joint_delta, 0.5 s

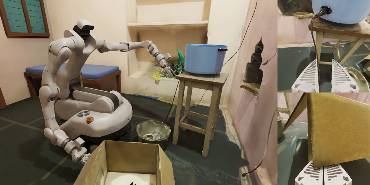R joints -78 -15 1 -40 12 53 7, 291 -394 135, 91 -5 -41, 0 -99 14, 0. L joints 32 86 12 -98 -91 52 -4, 628 414 572, 68 -23 -69, -22 -97 11, 50. Camera 790 -981 899, -32 88 -34, 94 34 0

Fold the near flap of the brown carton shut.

R483490518477511498491500 L621461444423649468494501
